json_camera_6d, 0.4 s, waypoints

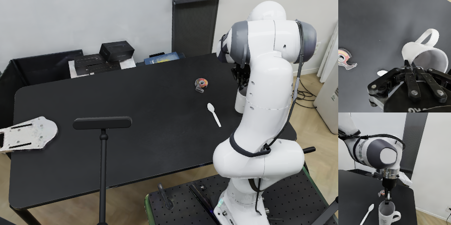R 334 -119 1433, 3 67 74, 61 58 -55, 6. Camera 1183, 0 -63 -77
{"arm": {"position": [0.334, -0.119, 1.433], "rotation": [0.792, -0.471, 0.388, 0.609, 0.576, -0.546], "gripper": 0.006}}

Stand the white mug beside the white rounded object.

{"arm": {"position": [0.335, -0.107, 1.453], "rotation": [0.724, -0.529, 0.443, 0.689, 0.522, -0.503], "gripper": 0.000}}
